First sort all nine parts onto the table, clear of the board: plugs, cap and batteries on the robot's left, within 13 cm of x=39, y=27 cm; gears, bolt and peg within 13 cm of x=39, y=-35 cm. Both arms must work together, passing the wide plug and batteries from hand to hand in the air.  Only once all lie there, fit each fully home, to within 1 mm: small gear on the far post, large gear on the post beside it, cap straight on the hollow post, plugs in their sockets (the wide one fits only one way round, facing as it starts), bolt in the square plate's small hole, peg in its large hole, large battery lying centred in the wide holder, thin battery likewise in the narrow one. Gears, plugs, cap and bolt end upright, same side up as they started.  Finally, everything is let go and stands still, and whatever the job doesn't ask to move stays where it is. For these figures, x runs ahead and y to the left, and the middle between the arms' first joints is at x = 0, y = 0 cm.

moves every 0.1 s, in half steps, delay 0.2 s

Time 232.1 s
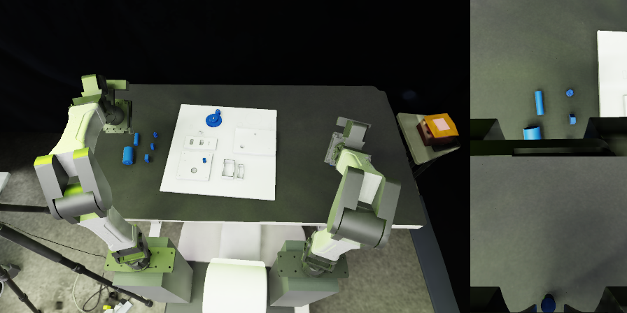C558 R584709375521575562594503466032 L410687391499583555600503497029

R504488522502500498500
R506492521
R506488521504500498500
R504490520502500500500
R504494518
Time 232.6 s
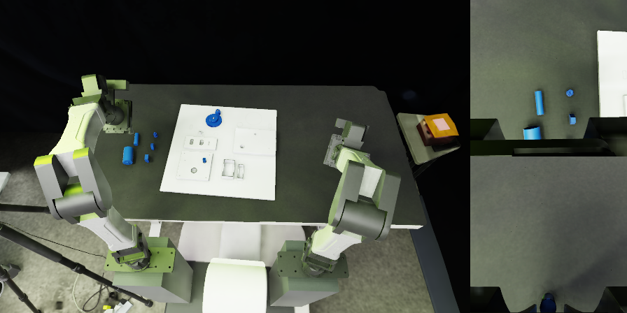C558 R584712375520577560594502466032 L410687391499583555600503497029

R504488520
R504482520
R504480520
R506480521
R506480521
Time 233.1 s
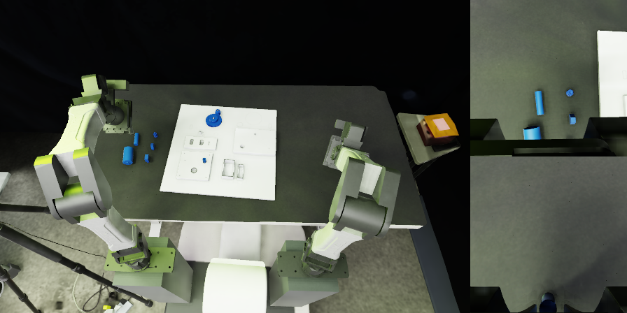C558 R584713375519578559594502466032 L410687391499583555600503497029

R504480520
R503486514
R499494506
hold
hold
R494500503
